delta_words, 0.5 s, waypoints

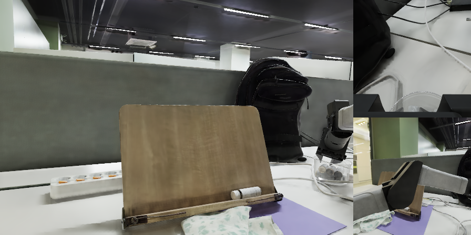R 539 224 810, 38 51 77, 81 21 -54, 26. Camera 281, 0 10 99, 100 -3 0

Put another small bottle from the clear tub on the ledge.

R left 4 down 14 near 3 tipnear 2 close 1
